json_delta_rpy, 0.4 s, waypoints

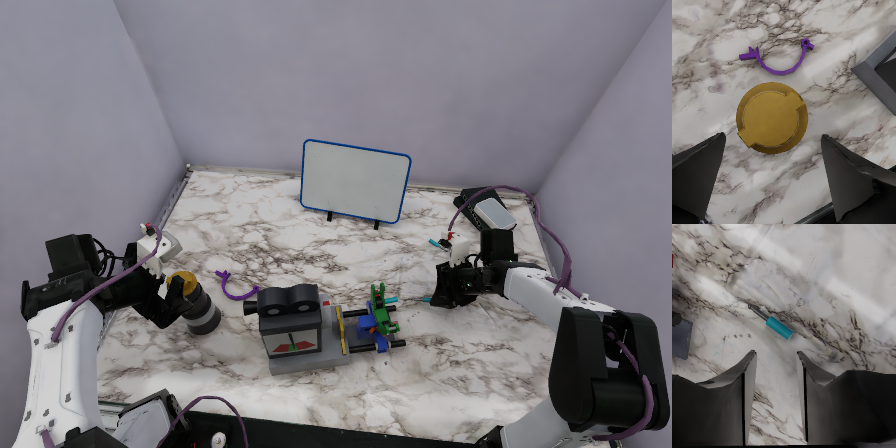R 342 -233 53, 37 47 -80, 55 -81 -22, 36. L 230 342 172, 67 -39 -64, -51 -86 0, 87. Camera -77 5 810, 63 4 -78, 9 -100 3

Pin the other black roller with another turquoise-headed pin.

{"right": {"position": {"x": 8.9, "y": 2.6, "z": 11.9}, "rotation": {"roll": 0.3, "pitch": -8.6, "yaw": 23.8}}, "left": {"position": {"x": 0.0, "y": -0.1, "z": 0.0}, "grip": 0.99}}
